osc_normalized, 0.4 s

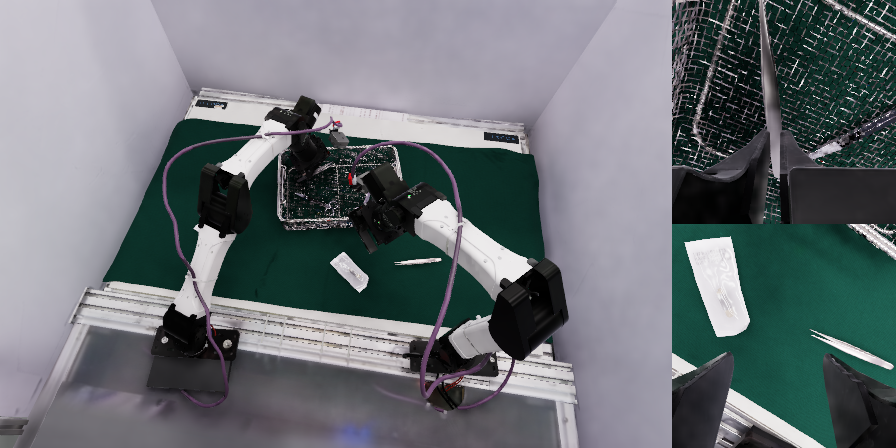R 242 -119 138, 31 23 -92, 60 -80 0, 62. L 486 80 50, 19 -29 -94, -85 -53 -1, 8. Camera -159 -41 932, 48 3 -88, 6 -100 0

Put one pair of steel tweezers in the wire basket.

[0.000, 0.000, 0.000, 0.000, 0.000, 0.000, -0.44, 0.002, -0.001, -0.078, -0.006, 0.003, -0.006, 1.00]
